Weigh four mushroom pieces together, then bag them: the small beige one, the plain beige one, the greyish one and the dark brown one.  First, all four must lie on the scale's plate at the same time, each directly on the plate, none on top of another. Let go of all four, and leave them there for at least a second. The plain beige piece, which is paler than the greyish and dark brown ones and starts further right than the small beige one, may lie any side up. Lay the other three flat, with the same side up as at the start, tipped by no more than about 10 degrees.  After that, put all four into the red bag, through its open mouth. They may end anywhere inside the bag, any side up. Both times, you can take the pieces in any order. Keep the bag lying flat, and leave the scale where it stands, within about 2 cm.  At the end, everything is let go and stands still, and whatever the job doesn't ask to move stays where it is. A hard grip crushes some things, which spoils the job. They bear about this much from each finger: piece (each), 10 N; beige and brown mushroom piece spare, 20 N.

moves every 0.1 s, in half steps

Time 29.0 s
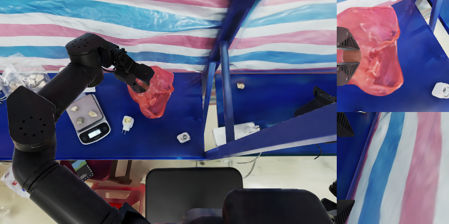C577 R647701330467558575592502539108e630687210 L471716326529596499452514413022e425621259

L371490471500470500500
L371494471500470500500
L367498471500468500500
L368500469500466500500
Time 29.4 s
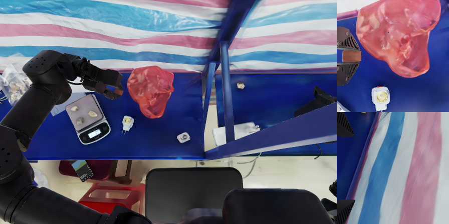C577 R647701330467558575592502539108e630687210 L445715320528596505472513405022e414622243

L367500471500466500500
L365500473502468500500
L379506477502472500500
L389514478500472500500
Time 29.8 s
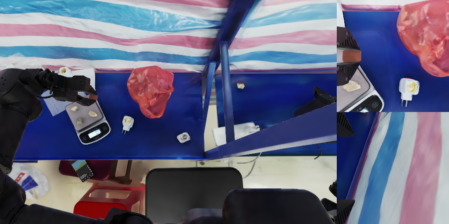C577 R647701330467558575592502539108e630687210 L420715315527596512493514401022e409624233

L427534484500482500500
L453554489500490500500
L482552493
L490542495
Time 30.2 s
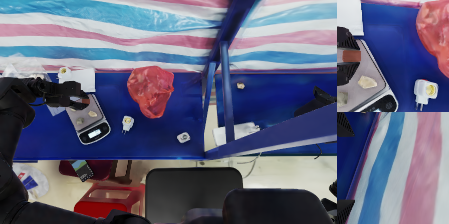C577 R647701330467558575592502539108e630687210 L412724313526595514500514401022e409627234

L498522498498498502509
L496508500498500502509
L500502500500500500507
hold
